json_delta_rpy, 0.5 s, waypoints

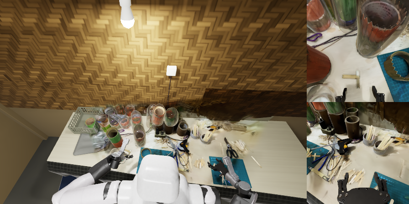R 253 -419 173, 74 33 -59, 38 -92 -4, 70. L 316 273 51, 46 -15 -88, -30 -95 1, 70. Camera -62 32 1240, 64 3 -77, 5 -100 0

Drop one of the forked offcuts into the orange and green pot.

{"left": {"position": {"x": 0.6, "y": 1.7, "z": -6.4}, "rotation": {"roll": 0.3, "pitch": 0.3, "yaw": 0.0}, "grip": 0.84}}
